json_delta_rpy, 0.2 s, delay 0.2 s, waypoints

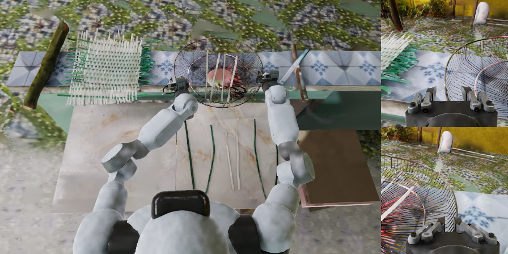R 822 -439 163, 86 -5 -50, 0 -99 11, 15. L 782 12 190, 86 12 -50, 14 -99 0, 49. Camera 6 -10 1223, 43 -3 -90, -6 -100 1

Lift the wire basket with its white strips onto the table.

{"right": {"position": {"x": 0.1, "y": -0.4, "z": -0.4}, "grip": 0.00}, "left": {"position": {"x": 1.4, "y": 0.1, "z": -6.0}, "rotation": {"roll": -0.1, "pitch": -0.1, "yaw": 0.1}, "grip": 0.09}}
